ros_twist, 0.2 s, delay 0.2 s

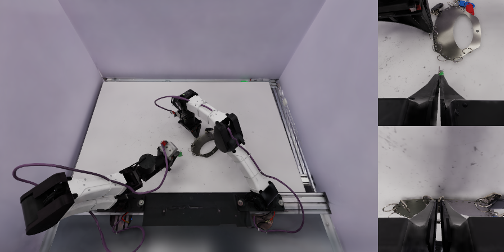R 336 -29 24, -10 -9 -99, 68 -73 0, 3. L 199 60 103, 67 -70 -25, -72 -69 -1, 4. Camera -110 11 854, 52 -1 -86, -1 -100 0

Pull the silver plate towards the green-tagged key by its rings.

right_twist: {linear: {x: -0.002, y: 0.000, z: -0.001}, angular: {x: 0.00, y: 0.00, z: 0.00}}
right_gripper: {position: 0.000}
left_twist: {linear: {x: 0.000, y: 0.000, z: 0.000}, angular: {x: 0.00, y: 0.00, z: 0.00}}
left_gripper: {position: 0.000}
